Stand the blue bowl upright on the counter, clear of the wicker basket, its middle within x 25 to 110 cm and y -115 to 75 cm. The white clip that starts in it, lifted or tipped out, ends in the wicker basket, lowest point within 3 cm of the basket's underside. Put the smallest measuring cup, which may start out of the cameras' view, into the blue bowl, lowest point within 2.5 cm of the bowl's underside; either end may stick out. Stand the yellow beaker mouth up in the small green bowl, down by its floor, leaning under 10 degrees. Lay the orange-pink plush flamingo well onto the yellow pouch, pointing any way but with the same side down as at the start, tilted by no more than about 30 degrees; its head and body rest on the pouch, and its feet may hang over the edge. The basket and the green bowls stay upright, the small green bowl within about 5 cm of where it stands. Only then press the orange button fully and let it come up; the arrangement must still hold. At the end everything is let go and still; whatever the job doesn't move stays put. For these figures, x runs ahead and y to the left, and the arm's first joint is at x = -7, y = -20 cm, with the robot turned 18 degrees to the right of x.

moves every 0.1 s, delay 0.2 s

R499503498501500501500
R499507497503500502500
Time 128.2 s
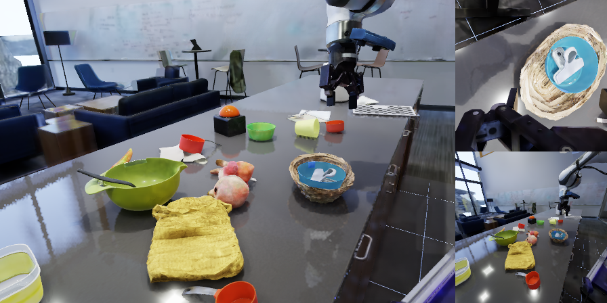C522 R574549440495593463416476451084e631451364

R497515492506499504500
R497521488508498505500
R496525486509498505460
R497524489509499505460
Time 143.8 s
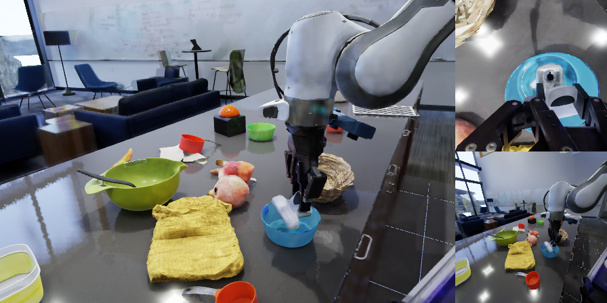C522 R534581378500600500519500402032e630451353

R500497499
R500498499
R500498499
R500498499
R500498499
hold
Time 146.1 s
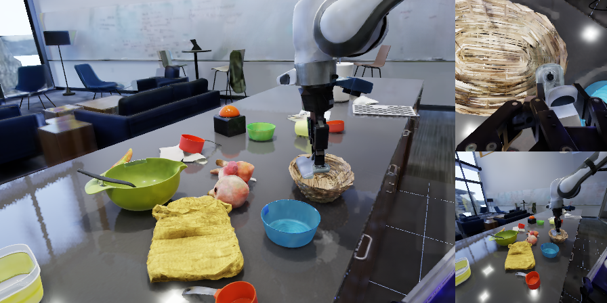C522 R551570408508599488487489401032e634451355

R515510529497508497490
R513517526497507498490
R511520522497507498490
R505514512499505499490
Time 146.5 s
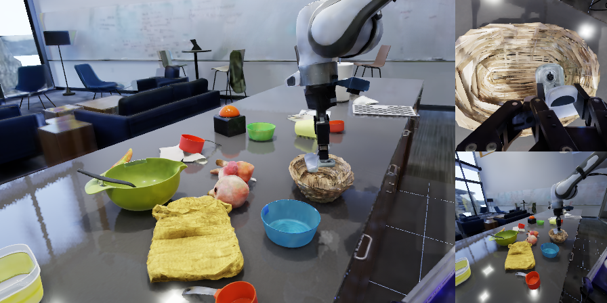C522 R557572419510598483476486404032e630451359

R501514507499503499490
R500515503499503499490
R502520505499503499490
R501513506
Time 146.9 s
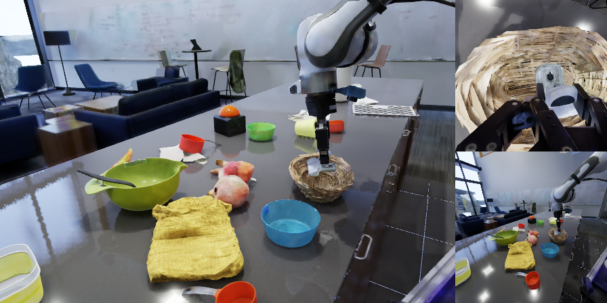C522 R560579424511597479468483407032e625451365

R500508503
R500508501
R500511501500501500490
R500510501
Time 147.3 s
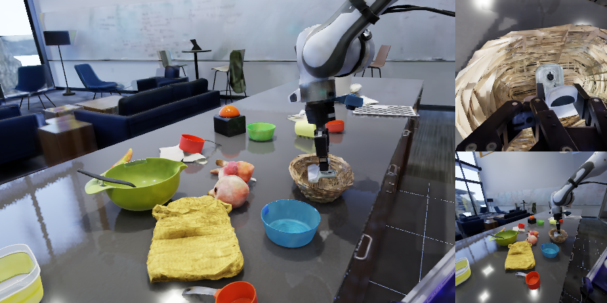C522 R561584426511597478466483407032e622452368

R500508502
R500505501
R500507501
R499508501
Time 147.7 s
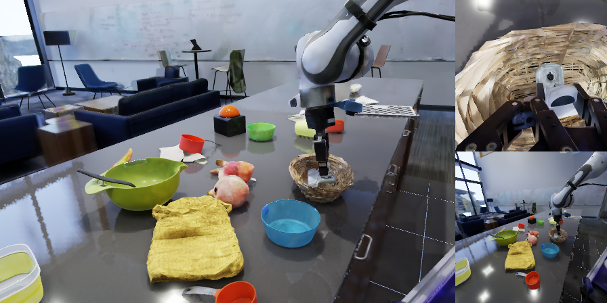C522 R561587426511597478465483408032e620452370

R499507501
R499503501500501500519
R499500500500501500519
R500500500500500500519
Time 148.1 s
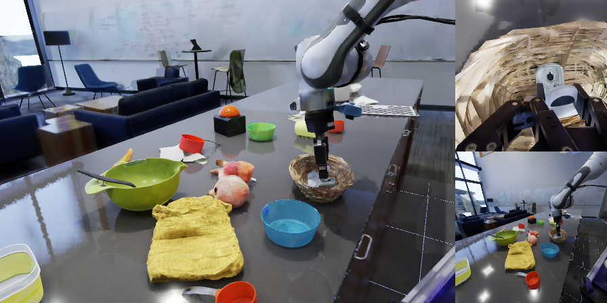C522 R561589426511597478465483408032e619453371

R501501500500500500512
hold
hold
hold
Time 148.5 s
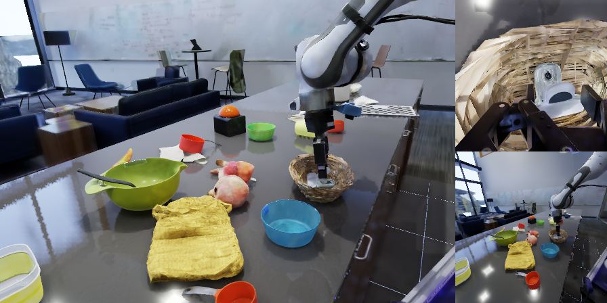C522 R561589426511597477465482408051e619452371

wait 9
R500496500
R500492500
R499482500
R500475500
R497470500501504500500
R494469499502508500500
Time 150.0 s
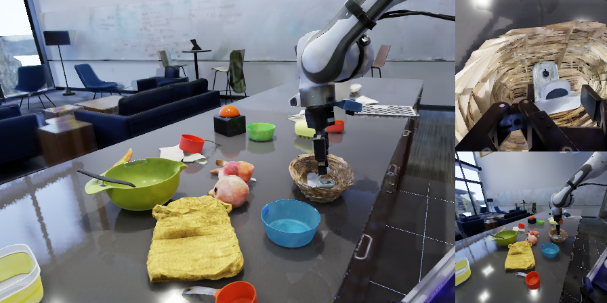C522 R561587426510597478465482408051e620452370

R485472497502511500534
R479475497502514500534
R472482497502516501531
R470486497503516501523
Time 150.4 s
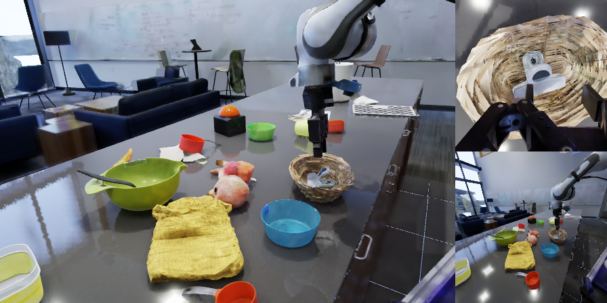C522 R556573426507598480452485413057e626451364

R468489496503516500514
R467491497503517500505
R465494498503517500500
R466495498504517500500
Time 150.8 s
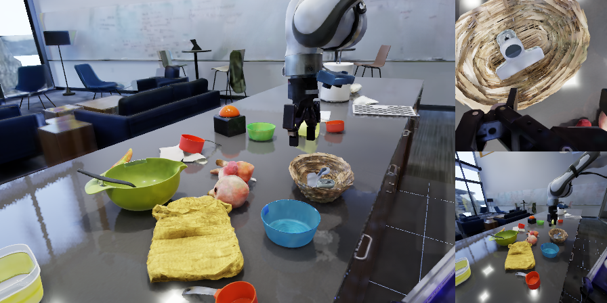C522 R543567424501599483432488427084e624451363

R465496497504517499500
R466496498504516499500
R466498499503516498500
R466498499503517498500
